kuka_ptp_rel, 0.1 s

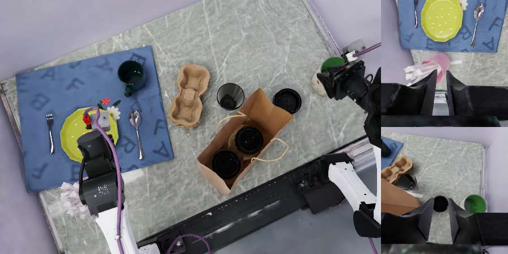R joints -19 51 75 -52 -23 -12, 246 -323 349, 89 12 -43, 14 -99 0, 30. L joints -6 79 95 -73 -8 11, 290 305 296, 57 8 -82, -19 -96 -22, 20. Camera 66 139 1309, 20 -8 -98, -42 -91 -1

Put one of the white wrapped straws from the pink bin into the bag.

R: GRIP(30.6)
L: PTP_REL {A1 0.38, A2 -0.76, A3 -1.79, A4 0.94, A5 0.11, A6 0.26}
L: GRIP(20.4)
